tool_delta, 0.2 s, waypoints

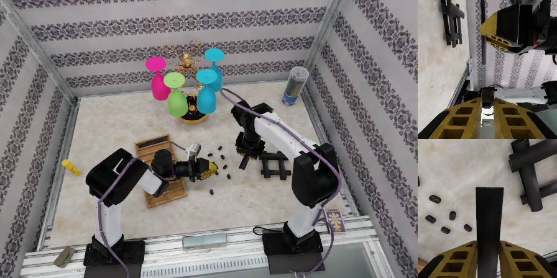R 142 815 433, 2 100 0, 90 -2 -43, 19. L 13 804 373, 100 2 2, 2 -100 4, 10. Camera 933, 0 85 53, 100 0 0

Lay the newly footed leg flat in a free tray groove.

R500482487498506559481 L512497526498501502493
